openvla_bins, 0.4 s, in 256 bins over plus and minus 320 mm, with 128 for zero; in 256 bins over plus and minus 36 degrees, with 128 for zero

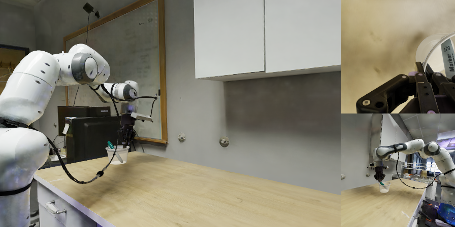R -237 176 1208, -8 99 -13, -50 -15 -85, 6. Camera 327, -2 -100 -4

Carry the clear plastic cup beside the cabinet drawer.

128 140 128 128 128 128 0
